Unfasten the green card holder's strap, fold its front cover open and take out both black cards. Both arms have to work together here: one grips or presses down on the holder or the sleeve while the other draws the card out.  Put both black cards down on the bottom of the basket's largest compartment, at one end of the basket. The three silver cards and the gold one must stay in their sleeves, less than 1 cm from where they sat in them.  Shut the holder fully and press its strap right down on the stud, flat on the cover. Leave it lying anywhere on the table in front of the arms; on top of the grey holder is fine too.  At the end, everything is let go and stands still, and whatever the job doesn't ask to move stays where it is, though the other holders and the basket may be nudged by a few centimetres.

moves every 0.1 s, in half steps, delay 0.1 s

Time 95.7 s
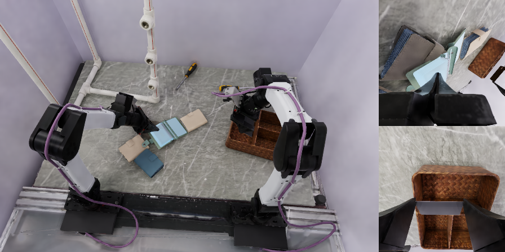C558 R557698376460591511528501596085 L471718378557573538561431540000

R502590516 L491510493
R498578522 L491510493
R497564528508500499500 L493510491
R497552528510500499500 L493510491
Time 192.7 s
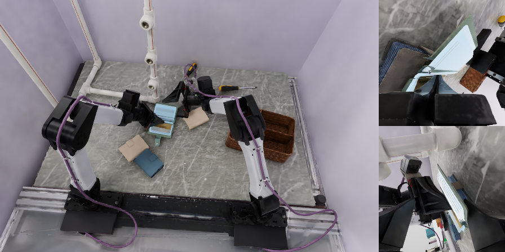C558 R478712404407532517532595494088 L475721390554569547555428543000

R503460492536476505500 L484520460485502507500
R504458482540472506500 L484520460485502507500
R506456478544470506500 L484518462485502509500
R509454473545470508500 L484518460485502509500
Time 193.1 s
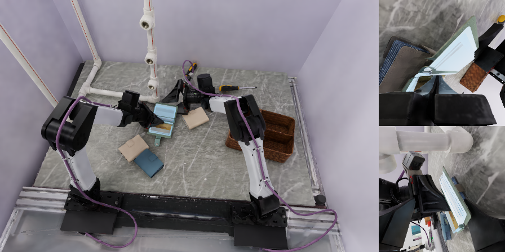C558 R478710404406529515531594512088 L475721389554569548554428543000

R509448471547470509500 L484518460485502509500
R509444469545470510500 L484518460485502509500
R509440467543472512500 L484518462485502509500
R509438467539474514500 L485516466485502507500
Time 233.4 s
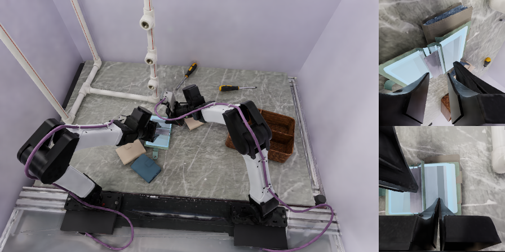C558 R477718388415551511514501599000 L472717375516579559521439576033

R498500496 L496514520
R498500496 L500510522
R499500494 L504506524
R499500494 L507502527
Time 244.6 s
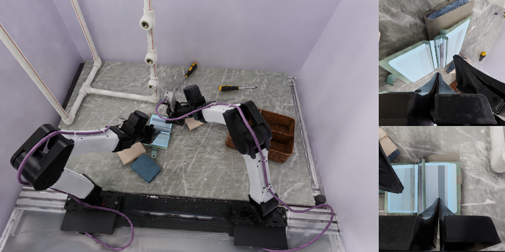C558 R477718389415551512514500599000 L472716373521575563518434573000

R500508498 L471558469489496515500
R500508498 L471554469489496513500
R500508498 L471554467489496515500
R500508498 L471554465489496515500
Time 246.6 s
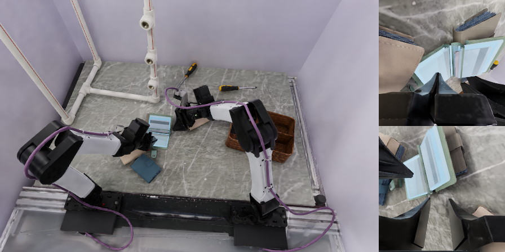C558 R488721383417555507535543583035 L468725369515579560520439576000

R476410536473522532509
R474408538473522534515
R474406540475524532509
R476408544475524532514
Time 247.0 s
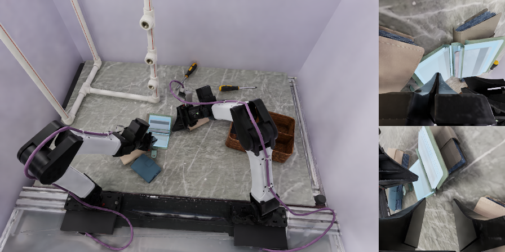C558 R488720382416553506544562565052 L468725369515579560520439576000

R480414544475524532509
R480416542475524532515
R484422541473524530509
R484424539473524528515
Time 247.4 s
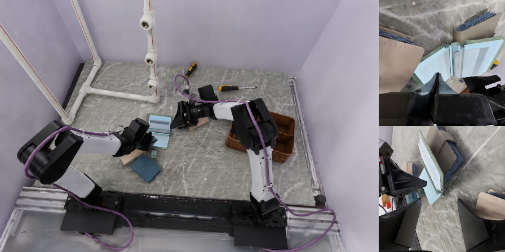C558 R488718383413550506547577542068 L468725369515579560520439576000

R486430537471524527509
R489432535471524527515
R491438531469524525509
R491440527484516523507
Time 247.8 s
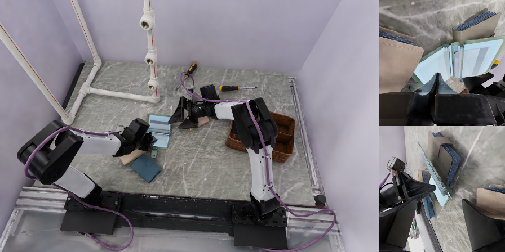C558 R487716384412546508547587518084 L468725369515579560521439576000

R492448523494510518500
R490448521506502517500
R490448519511500515500
R492450519515498513500
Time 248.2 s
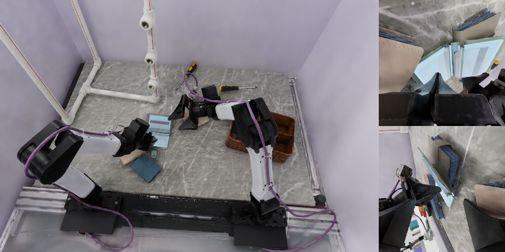C558 R487715385411545509546589505087 L468725369515579560521439576000

R492448519517498514500
R492450519517498514500
R492452519517498512500
R492456517517498510500
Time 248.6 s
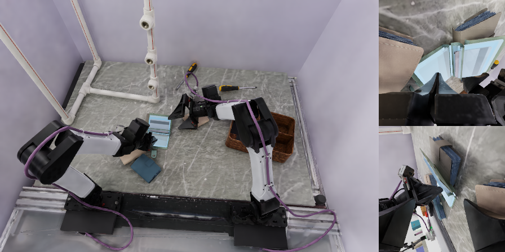C558 R487714385410543509544590504088 L468725369515579560521439576000

R492462515515498508500
R495466514514498505500
R495468512512498505500
R497472510508500503500
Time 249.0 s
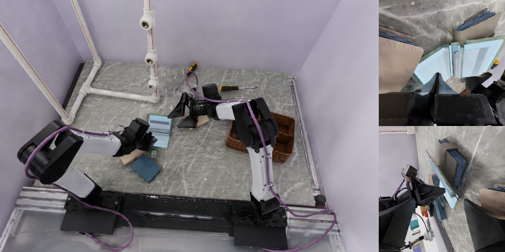C558 R486712386409541510541591507088 L468725369515579560521439576000

R497478508508500503500
R497486508
R497494506
R500500504
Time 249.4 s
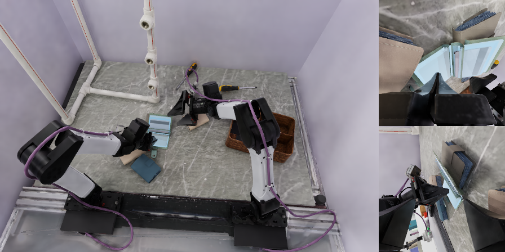C558 R486709387408539511540591510088 L468725369515579560521439576000

hold
R500504502
R500504500
R500504500
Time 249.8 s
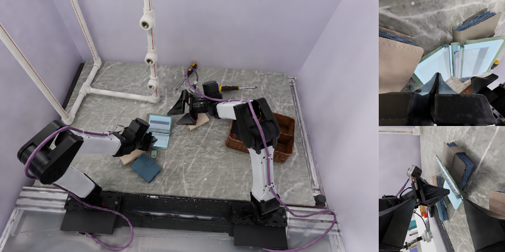C558 R486708388408538511540591511088 L468725369515579560521439576000

R500506498
R500506498
R500506498
R500506498
R500506500
R500506496510494503500 L502500500
R499508490523490508500 L502502500
R495510489529486511500 L502504500
R494514483531484511500 L502506500
R483520484521488508500 L500506498
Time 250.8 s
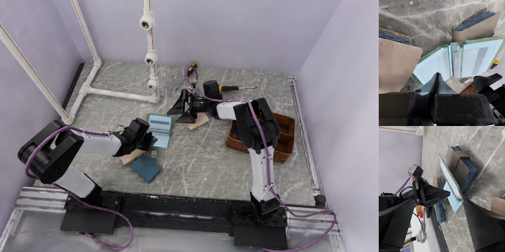C558 R485707388407534512536591521088 L469725369515579560521438576000

R475528484514490505500 L500506496
R467536485506494503500 L499506494
R461544484 L499506494
R455542484496496500500 L499506494
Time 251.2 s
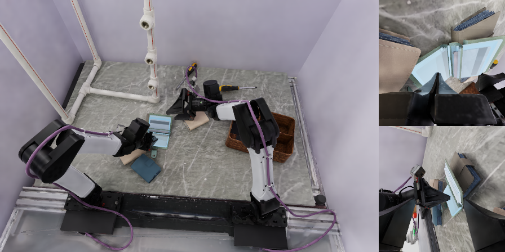C558 R483706389405529513532590530088 L469725369515578560520438575000

R453536489 L499506494
R467516491506494503500 L498506496
R479500488518488506500 L499506494
R488492479529484509500 L499506494
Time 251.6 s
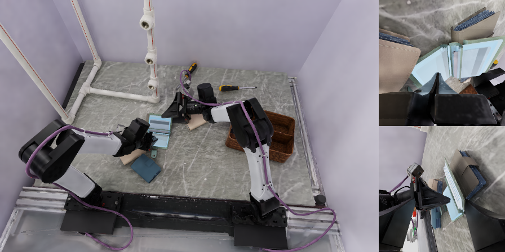C558 R479709387405528510530590531088 L469725369515578560520438575000

R491488469537480510500 L499506494
R494490459545478510500 L497506494
R495494447549478509500 L497506494
R495490443553478509500 L499506494
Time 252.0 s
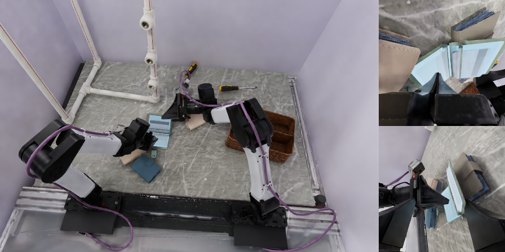C558 R479708386403524509525585546088 L469725369515578560520438575000

R493482443557478512500 L497506494
R491482445555478509500 L499506494
R491486449551482509500 L499506494
R490490453546486506500 L499506494
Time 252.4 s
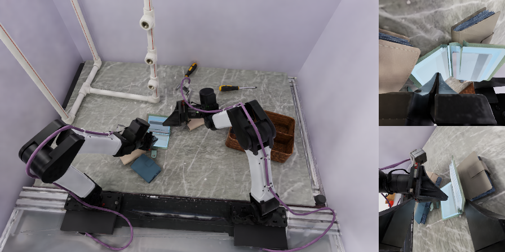C558 R479707381402519506518574565088 L469725369515578560520438575000

R491492463534488505500 L499506494
R491494465530490505500 L497506494
R493496467528492503500 L497506494
R494500461528492503500 L497506494
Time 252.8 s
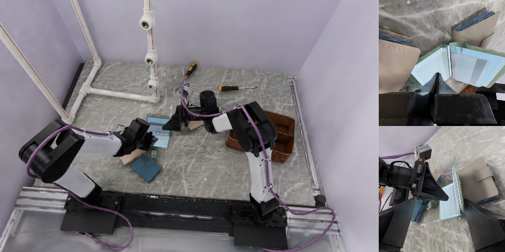C558 R479705378401516505514563577088 L469725369515578560520438575000

R494500459530492503500 L499506494
R493502467524494502500 L499506494
R495502473516496502500 L497506494
R496502482510498501500 L497506494
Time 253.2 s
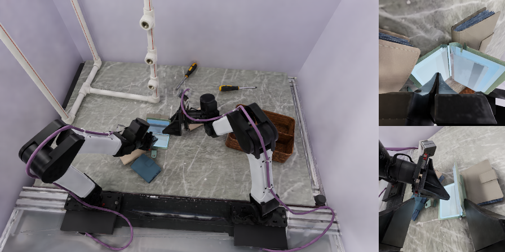C558 R478705375401514504511554583088 L469725369515578560520438575000

R496502482506498499500 L497506494
R498504482 L499506494
R498504482 L497506494
R498506484 L497506494
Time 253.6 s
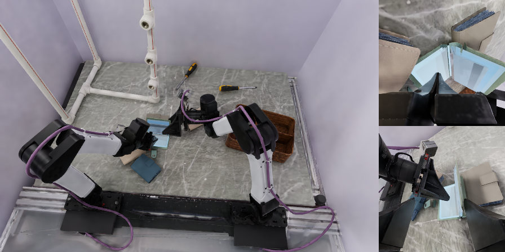C558 R478705374401513503510551585088 L469725369515578560520438575000

R497506490 L499506494
R498506498 L499506494
L497506494
L497506494
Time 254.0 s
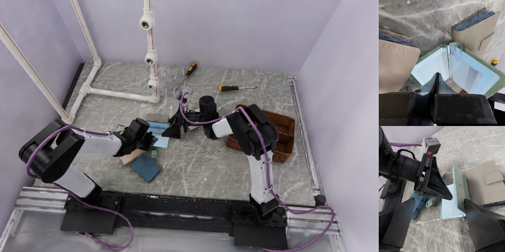C558 R478705372401514503509551586088 L469725369515578560520438575000

L499506494
L497506494
L499506494
L497506494
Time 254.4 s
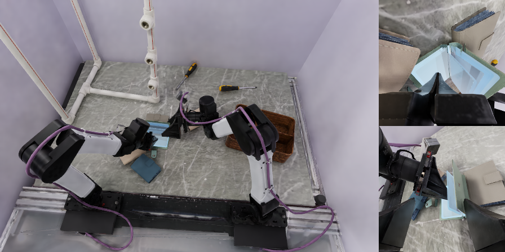C558 R478705373401514503510551586088 L469725369515578560520438575000

L497506494
L497506494
L497506494
L499506494
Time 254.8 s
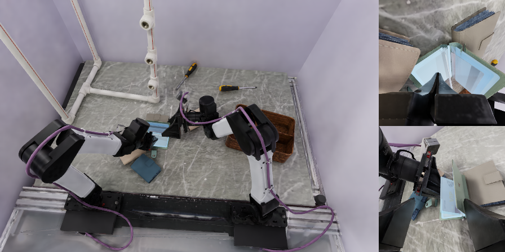C558 R478705373401514503510551586088 L469725369515578560520438575000

L499506494
R501502490506500501500 L499506494
R500504478514498499500 L497506494
R499506468522498500500 L497506494
R493500463530496501500 L497506494
R492492475528496503500 L497496492
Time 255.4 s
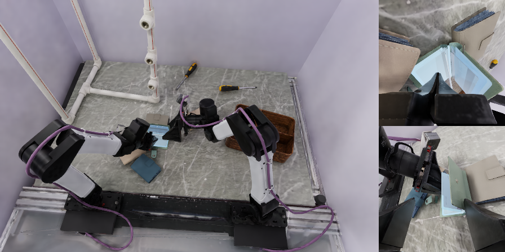C558 R478707370401516503511549586088 L469725369515578560520438575000

R493488489522498504500 L495486491
R496488502516500504500 L492468477
R498490502510500503500 L490448463
R498492500508500503500 L486430454
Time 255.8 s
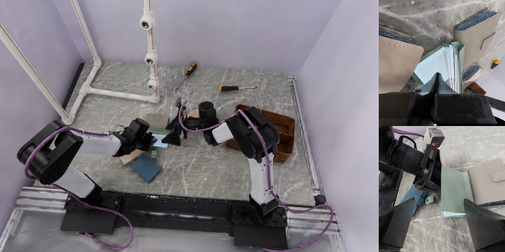C558 R478707367401515503509542590088 L468725367514580558522440577000

R498490498506500503500 L488416459505496494500
R498492498506500503500 L478412462507492493500
R498492498 L465414463507490493500
R498496498 L455414466509490493500
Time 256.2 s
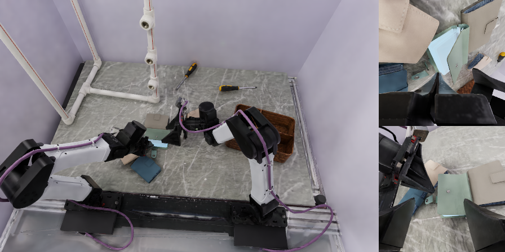C558 R478707367401515504509540591088 L466718358515582555527443577000

L451416467509490493500
L464434480509490493500
R497506488502498498500 L478452496509490493500
R496510476505498494500 L495464512509490493500
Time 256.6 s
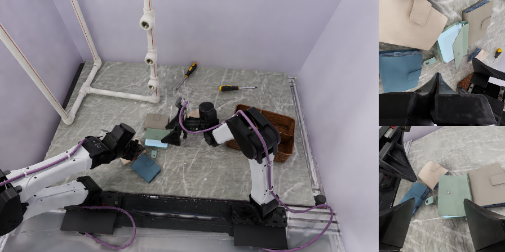C558 R477706367401514504509538592088 L459709349515582555527443578000

R493516467505500488500 L504462522511490489500
R491518465504502484500 L509456529515490487500
R493526473500506480500 L513454533517490486500
R496536480496508478500 L515452534517490486500
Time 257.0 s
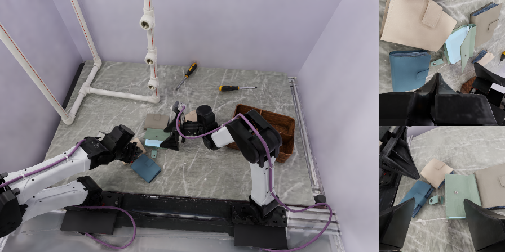C558 R476706362401517503509534594088 L457710347512584552528446580000

R501542486492510477500 L515454532517492486500
R505538492492508481500 L513460527515494487500
R507536495492508481500 L510474519511496491500
R505534494492508481500 L505490511505498494500
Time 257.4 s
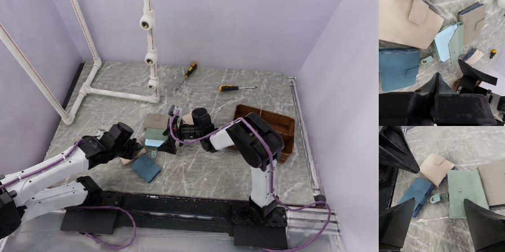C558 R474709360403524506514532594088 L458705351515580558523440577000

R503534492492508479500 L502498504
R501534492492506479500
R502530496494506481500
R504524500493504485500 L498504498
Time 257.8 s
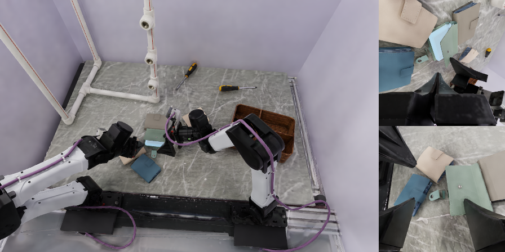C558 R474712359405531509519532593088 L459704352516579560521438576000

R504514504495504491500 L498504498
R502506504497502494500 L500504498
R500502504 L500504496
R498502504 L502504496
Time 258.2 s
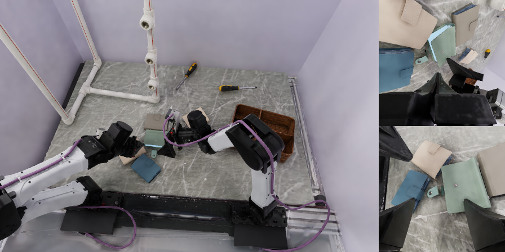C558 R475715358407535510522532592088 L459704352515579560521438576000

R498498504 L502504496
R495496506 L502504496
R495494506 L502504496
R495494506 L500504496
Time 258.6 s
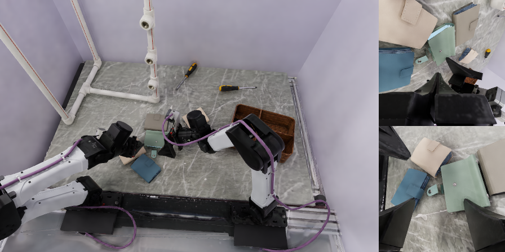C558 R475715358408537509523533592088 L459704352516579560521438576000

R498496502 L500504498
hold
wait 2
R505502509511494495500
R512504519519490490500
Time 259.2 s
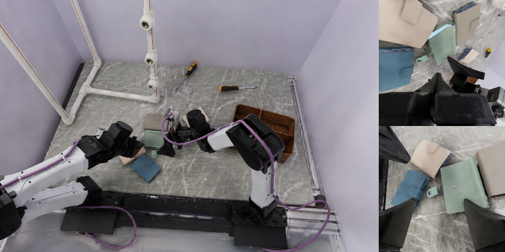C558 R475715359407537509522533592088 L459704352516579559521439576000

R517506528528486485500
R523508530532484483500
R522510520523486486500
R524512520519488486500
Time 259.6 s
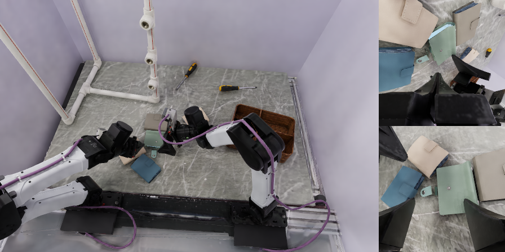C558 R475715362409541508517519597088 L459704352516579559521439576000

R520514518515490485500
R518514520515490485500
R518516520513492485500
R520522520511494485500
